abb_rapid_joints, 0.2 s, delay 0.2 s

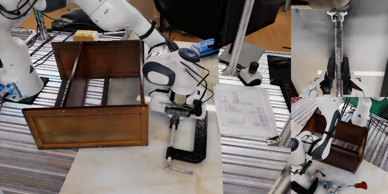R joints -12 48 4 -90 -5 134 -52, 669 -102 15, -9 1 -100, 100 1 -9, 11. Camera 695 -801 782, -14 73 -67, 98 19 0
MoveAbsJ [-12.2,47.7,4.3,-90.4,-4.8,133.6,-52.0], vmax, fine, tool0;
g_MoveTo 11.3;

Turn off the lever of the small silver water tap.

MoveAbsJ [-12.2,47.4,4.4,-91.0,-4.9,133.5,-51.6], vmax, fine, tool0;
g_MoveTo 33.8;
